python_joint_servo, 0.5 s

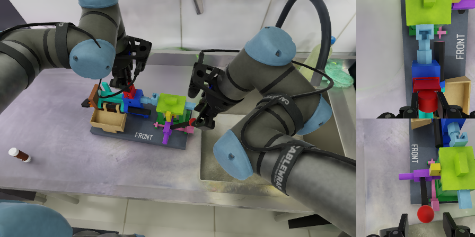R joints -44 -86 -122 -44 105 -36, 390 5 452, 4 41 -91, 99 -11 0, 48. L joints -84 -91 -110 -66 93 102, 495 233 448, 2 3 -100, -99 11 -1, 25. Camera 73 10 1020, 47 8 -88, 9 -100 -4
right.servo_j([-0.773, -1.508, -2.131, -0.760, 1.835, -0.627])
right.gripper.move(0.048)
left.servo_j([-1.468, -1.592, -1.917, -1.160, 1.619, 1.781])
left.gripper.move(0.025)

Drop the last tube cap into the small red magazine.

left.servo_j([-1.468, -1.592, -1.921, -1.157, 1.619, 1.781])
left.gripper.move(0.038)
